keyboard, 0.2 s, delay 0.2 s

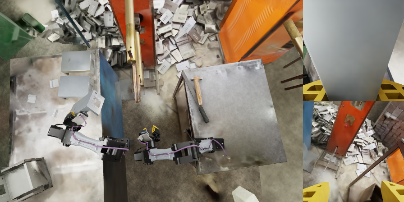R -74 1184 72, -9 35 93, 88 -41 24, 56. L -518 1088 146, -16 67 73, 59 65 -47, 34. Camera 1257, -5 98 21, 100 5 0

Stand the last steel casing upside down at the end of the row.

L> a18 f7 s16 i5 j3 x34
